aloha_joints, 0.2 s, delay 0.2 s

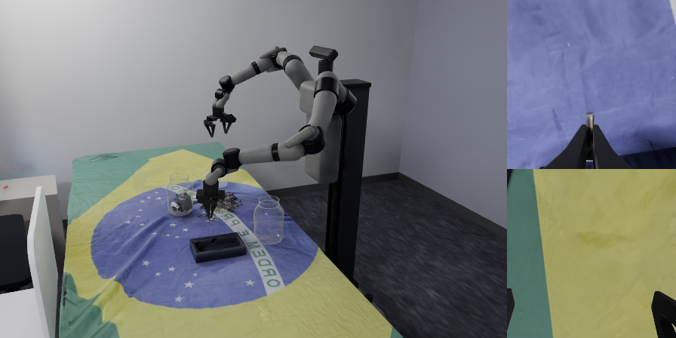R joints -54 97 -63 -96 -15 -34 -57, 306 -475 190, 0 -1 -100, 91 42 -1, 89. L joints -42 35 -49 -84 -34 14 -75, 529 171 67, 5 0 -100, -95 31 -5, 4. Camera 918 1697 822, -32 -88 -34, -94 34 0
[-0.732, 0.607, -0.847, -1.463, -0.595, 0.238, -1.313, 0.04, -0.934, 1.685, -1.097, -1.667, -0.258, -0.585, -0.998, 0.99]

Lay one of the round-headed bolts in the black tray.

[-0.717, 0.696, -0.726, -1.311, -0.574, 0.079, -1.263, 0.00, -0.934, 1.685, -1.097, -1.667, -0.258, -0.585, -0.998, 0.99]
